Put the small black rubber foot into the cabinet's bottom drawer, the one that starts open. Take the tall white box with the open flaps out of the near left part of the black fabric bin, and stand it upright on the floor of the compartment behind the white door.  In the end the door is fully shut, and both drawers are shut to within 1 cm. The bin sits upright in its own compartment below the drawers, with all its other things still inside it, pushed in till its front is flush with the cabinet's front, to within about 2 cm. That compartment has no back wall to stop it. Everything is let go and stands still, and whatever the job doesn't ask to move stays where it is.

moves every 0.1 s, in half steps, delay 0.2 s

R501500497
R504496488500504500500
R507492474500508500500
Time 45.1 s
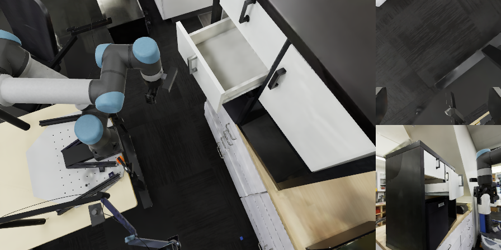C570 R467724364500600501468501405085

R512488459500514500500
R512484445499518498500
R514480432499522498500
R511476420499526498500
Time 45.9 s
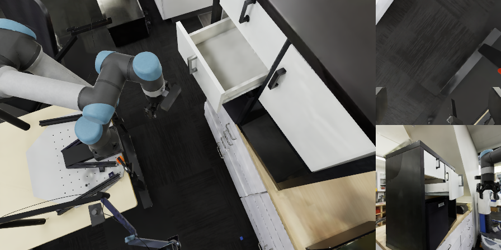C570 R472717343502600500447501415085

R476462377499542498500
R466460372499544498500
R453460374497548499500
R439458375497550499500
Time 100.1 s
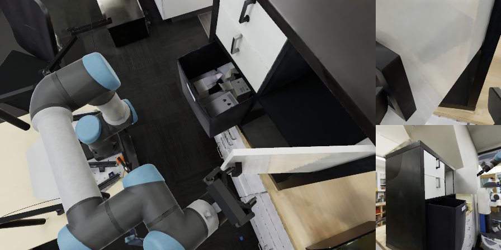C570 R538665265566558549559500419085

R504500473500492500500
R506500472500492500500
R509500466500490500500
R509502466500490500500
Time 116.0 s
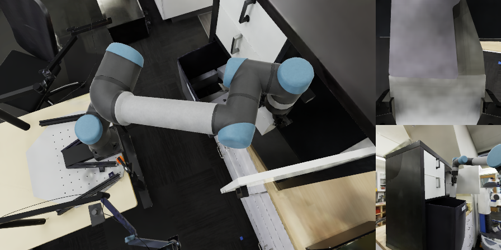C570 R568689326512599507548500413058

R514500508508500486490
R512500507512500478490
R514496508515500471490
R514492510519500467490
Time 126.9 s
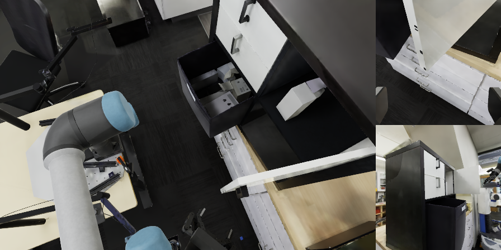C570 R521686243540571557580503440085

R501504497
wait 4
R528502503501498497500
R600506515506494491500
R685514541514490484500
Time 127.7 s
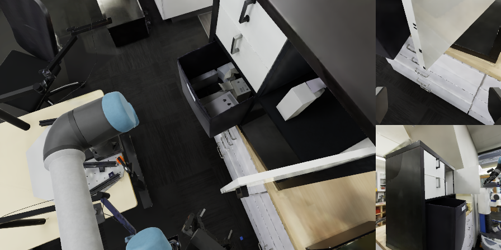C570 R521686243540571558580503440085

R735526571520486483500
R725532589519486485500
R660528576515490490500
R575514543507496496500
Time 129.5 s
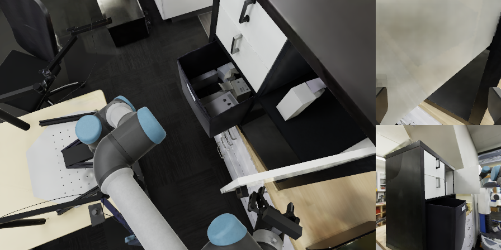C570 R568692261542558570586501448085

R501494528499506498500
R501494528501508497500
R499492536501510497500
R501492535499508498500
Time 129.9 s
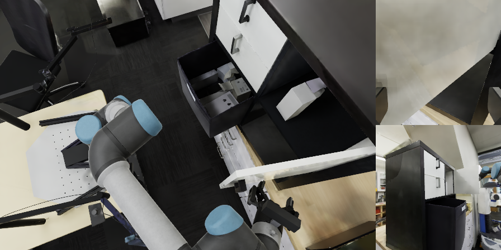C570 R569693266544558569584501446085

R503494534500508500500
R504494533500508500500
R505494535500510500500
R505494535499510498500
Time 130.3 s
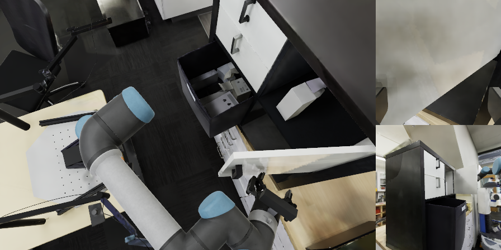C570 R569693272548557566580501440085

R505494535499510498500
R503494527499506498500
R504494528500506500500
R507494529500508500500
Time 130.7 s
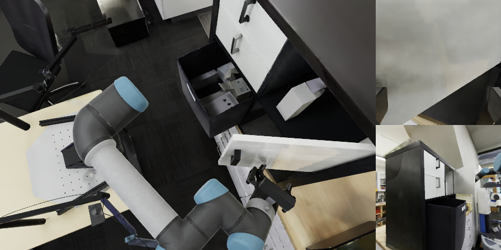C570 R570693277552558563577500436085

R510494534500510500500
R510494534499510498500
R509496532500510500500
R505496523500506500500
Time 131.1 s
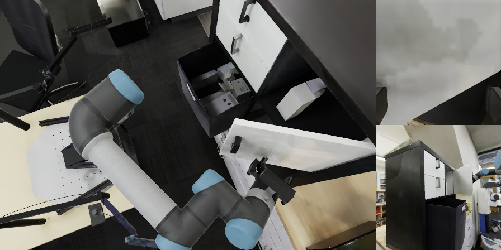C570 R572692282555558560574500432085

R510496522500506500500
R511496524499508498500
R515496531499510498500
R512494530500510500500
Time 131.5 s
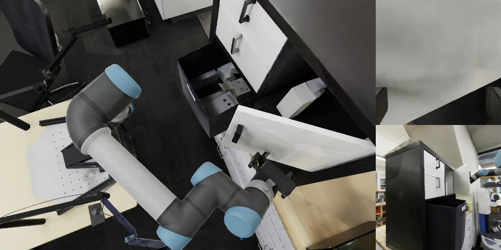C570 R573693287558558558570501429085

R513496532500510500500
R515496531500510500500
R517496530499510498500
R517496527500510500500
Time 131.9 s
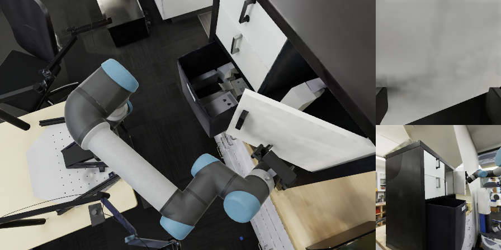C570 R576692292562558554565501424085

R517496527500510500500
R516496525500510500500
R518496524499510498500
R519496523499510498500
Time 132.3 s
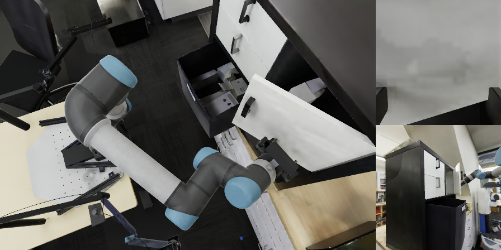C570 R580692297565558550560501420085

R522496524500510500500
R522500524500510500500
R520502520500508500500
R522502519500508500500
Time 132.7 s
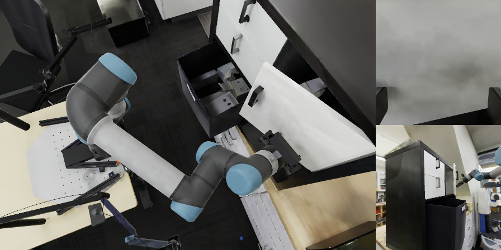C570 R583692301568558545555500417085

R521502518500508500500
R522502517500510500500
R519502514500508500500
R513504509
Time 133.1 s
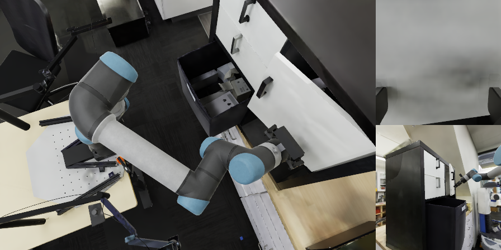C570 R587692304571558541550500414085

R512502507500504500500
R513500506500504500500
R515500509500506500500
R512500507
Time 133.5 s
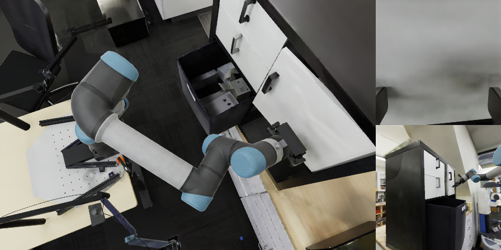C570 R590692306572558539547500412085

R510500505500504500500
R510502505500504500500
R510502505
R509500504
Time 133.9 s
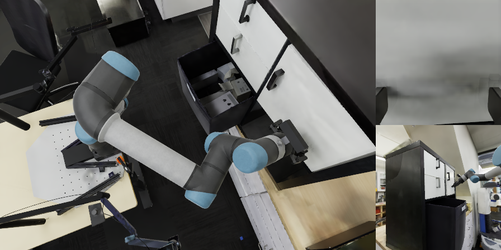C570 R592692308573558537545500411085

R507500503
R506502501
R504500500
R504498500
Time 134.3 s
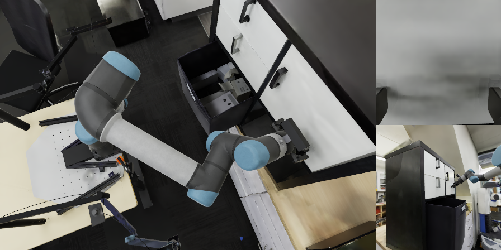C570 R593692308573558536544500410085

R501496497
R498496497
R488488493
R480482491
R482482490
R490490495
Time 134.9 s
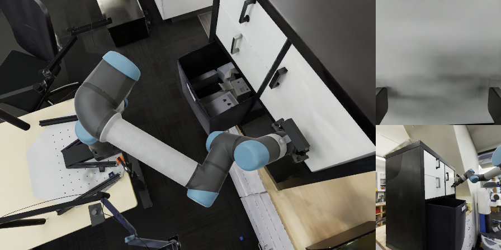C570 R592691308573558536544500410085

R496496498
R497496499
R497496499
R497496499
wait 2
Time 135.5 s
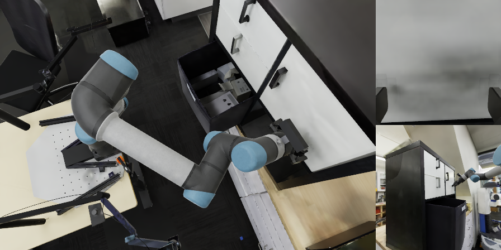C570 R590690307573558536544500410085

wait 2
R496500500
R479500504
R454500510499502498500
R427502516497502499500
R405506522494502499500
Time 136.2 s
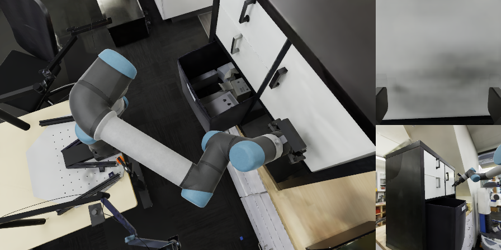C570 R588690308573558536544500410085

R387512527493502500500
R372522537494502499500
R360532541494504499500
R353544549493504500500
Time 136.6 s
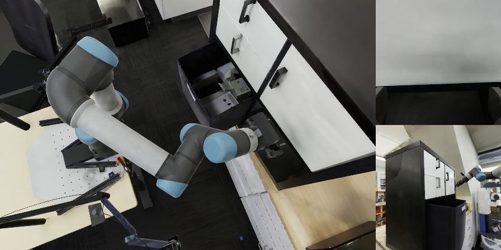C570 R570692312574559533543497410085

R351554552493504500500
R354566557493502500500
R361574558493502500500
R370578557493502500500
